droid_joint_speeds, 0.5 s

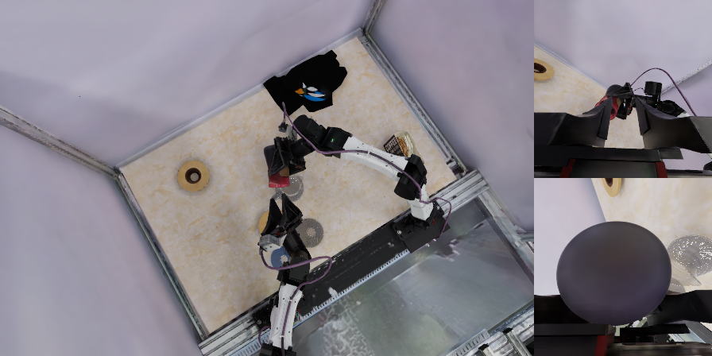R joints 30 123 111 -35 -38 64, 397 72 206, 14 81 -57, -25 -53 -81, 73. L joints -47 58 27 49 -45 -36, 304 134 310, 98 -2 21, -17 -66 73, 46. Camera 188 241 1441, 17 -10 -98, -52 -85 0

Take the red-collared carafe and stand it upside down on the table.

[-0.03, -0.48, -0.75, 0.42, -0.03, -0.62, 0.65, 0.04, -0.06, 0.30, -0.73, 0.28, 0.24, 0.50]
